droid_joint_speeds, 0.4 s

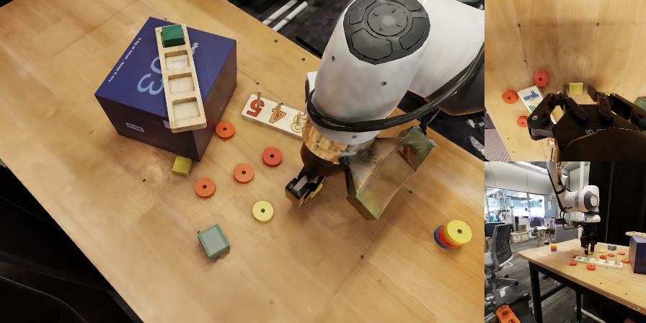R joints 4 21 7 -116 -5 137 99, 589 112 17, 0 1 -100, 100 9 0, 51. Camera 830 208 556, -30 -35 -89, -75 66 0

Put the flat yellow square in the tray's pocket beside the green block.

[0.00, 0.00, 0.00, 0.00, 0.00, 0.00, 0.00, 0.44]
